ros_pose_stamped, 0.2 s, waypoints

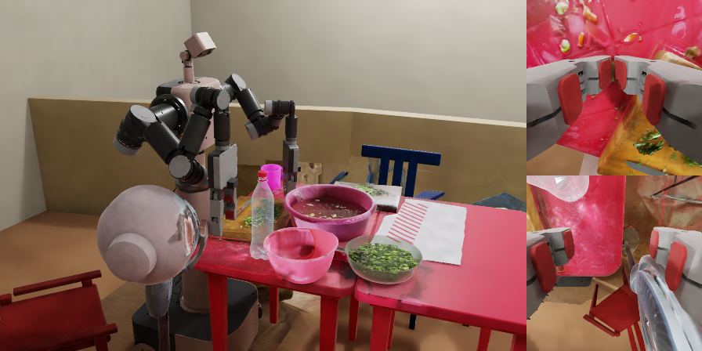R 337 -424 143, -1 0 -100, 1 -100 0, 106. L 382 156 5, -1 0 -100, 44 -90 0, 15. Camera 957 -1736 844, -32 88 -34, 94 35 0
right_pose: {position: {x: 0.3375, y: -0.4237, z: 0.1427}, orientation: {x: 1.000, y: 0.003, z: -0.004, w: 0.002}}
right_gripper: {position: 0.1058}
left_pose: {position: {x: 0.3816, y: 0.1562, z: 0.0053}, orientation: {x: 0.974, y: 0.226, z: -0.008, w: 0.001}}
left_gripper: {position: 0.0146}

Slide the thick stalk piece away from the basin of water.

right_pose: {position: {x: 0.3375, y: -0.4237, z: 0.1427}, orientation: {x: 1.000, y: 0.003, z: -0.005, w: 0.003}}
right_gripper: {position: 0.1060}
left_pose: {position: {x: 0.3869, y: 0.1526, z: 0.0063}, orientation: {x: 0.975, y: 0.224, z: -0.005, w: -0.002}}
left_gripper: {position: 0.0141}
